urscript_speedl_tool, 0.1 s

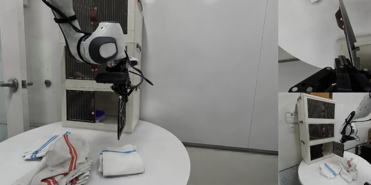R -61 119 656, 17 90 40, -93 2 37, 0. Camera 347, 0 12 99, 100 -3 0

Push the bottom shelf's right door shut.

speedl(in_tool([0.007, 0.113, -0.006, -0.08, -0.06, -0.13]), a=5)
rq_move(255)
